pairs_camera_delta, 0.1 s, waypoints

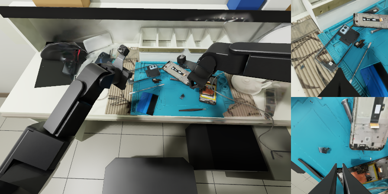R 200 -48 547, -6 46 88, 64 -66 39, 9. L -67 -91 534, 45 -17 88, 80 52 -31, 0. Base. Camera 509, 0 -50 -87

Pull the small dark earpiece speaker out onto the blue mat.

R: position x=-3 y=+8 z=-3 rotation rx=+3.0 ry=-7.2 rz=-5.6 grip=-5 | L: position x=-1 y=-1 z=+0 rotation rx=+0.2 ry=-0.4 rz=+0.1 | base forward=-1 left=+0 turn_left=+0.0
